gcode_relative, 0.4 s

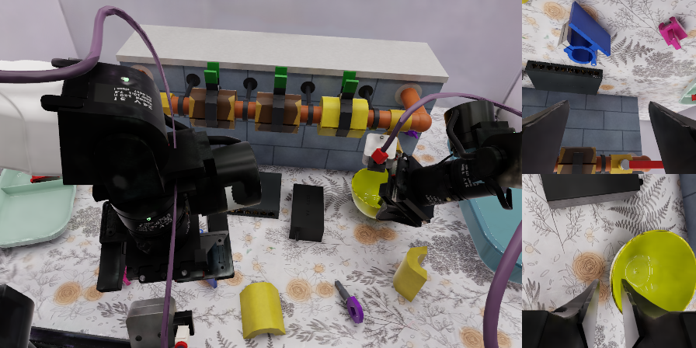R 306 -177 67, 32 63 -70, 95 -19 26, 24. L 156 132 140, 25 6 -97, -26 96 -1, 86. Camera -113 2 519, 72 5 -69, 11 -99 4

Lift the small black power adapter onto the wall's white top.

T1 G91 G1 X-22.8 Y32.9 Z1.9 A9.0 B-2.4 C-18.8 S25.1
T2 G91 G1 X0.0 Y-1.7 Z-0.4 A0.0 B0.1 C0.0 S86.8
